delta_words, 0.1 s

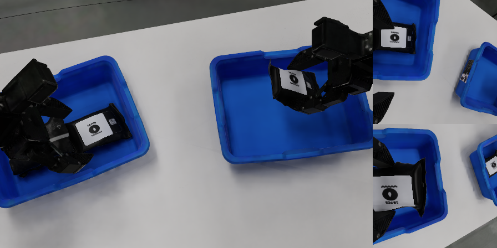R 203 773 332, -52 85 10, 10 -6 99, 68. L -190 764 231, 51 84 18, 47 -10 -87, 95. Camera 921, 0 95 32, 100 0 0

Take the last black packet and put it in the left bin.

R left 24 up 6 near 24 tipnear 3 cw 1 tipleft 7 close 40 L right 27 up 8 near 10 tipaway 1 ccw 1 tipright 8 open 1
